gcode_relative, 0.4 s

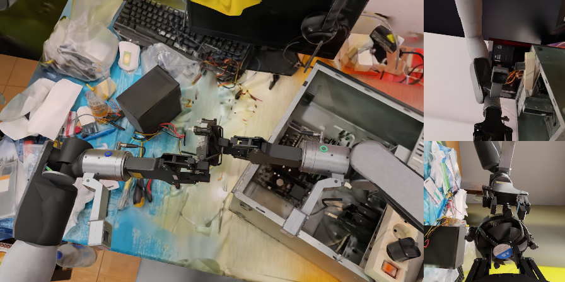R 370 -31 320, 0 100 -9, 0 9 100, 31. L 311 4 325, 10 -99 9, -14 -11 -98, 35. Camera 163 -45 883, 35 7 -93, 20 -98 0

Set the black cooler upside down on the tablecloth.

T1 G91 G1 X0.0 Y0.0 Z0.0 A0.0 B0.0 C0.0 S0.0
T2 G91 G1 X-0.1 Y-1.6 Z0.1 A0.0 B0.0 C0.0 S0.0
